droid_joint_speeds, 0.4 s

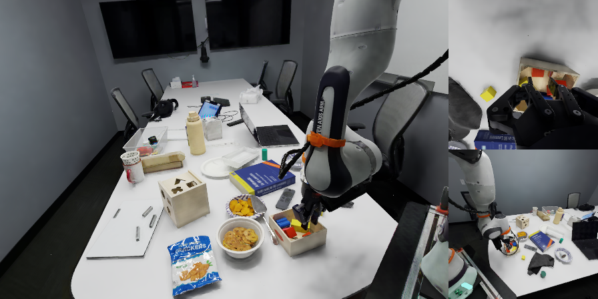R joints -4 20 6 -165 17 190 1, 334 -13 80, 6 0 -100, 29 96 1, 38. Camera 91 546 618, 66 -62 -42, -71 -70 -9

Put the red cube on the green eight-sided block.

[0.03, 0.06, -0.02, 0.04, 0.01, 0.00, 0.01, 0.56]
